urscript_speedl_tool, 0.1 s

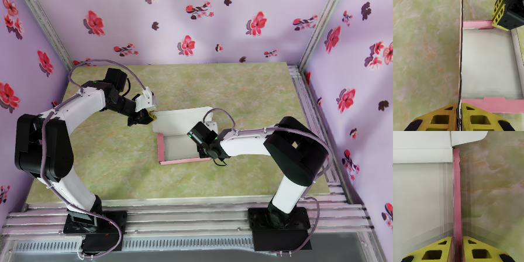R 43 821 458, -5 85 53, 99 -1 12, 6. L -160 700 513, 70 71 12, 11 6 -99, 1. Camera 848, -1 84 54, 100 1 0

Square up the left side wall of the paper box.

speedl(in_tool([0.000, 0.000, 0.000, 0.00, 0.00, 0.00]), a=5) # right
rq_move(255) # right
speedl(in_tool([0.000, 0.000, 0.000, 0.00, 0.00, 0.00]), a=5) # left
rq_move(255) # left
